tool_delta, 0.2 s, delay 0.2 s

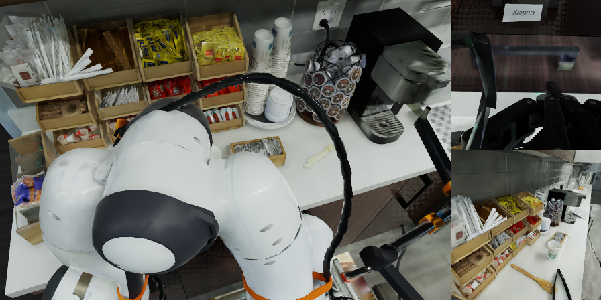R -345 909 217, -16 85 50, -95 0 -31, 0. Camera 904, 0 79 61, 100 -1 0

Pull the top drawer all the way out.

R498499534499496498499
